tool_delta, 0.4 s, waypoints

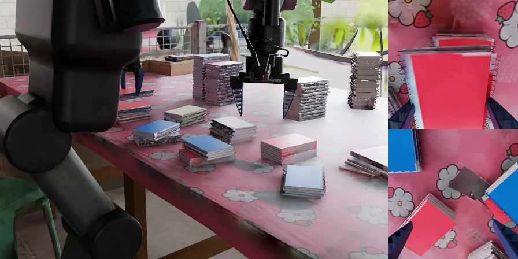R 169 271 1086, 1 100 1, -97 0 24, 100. L -223 309 1543, 1 100 0, -64 0 77, 80. Camera 411, 0 28 96, 100 0 0

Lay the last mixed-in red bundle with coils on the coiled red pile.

R494610541499501430501 L500517533500501507482
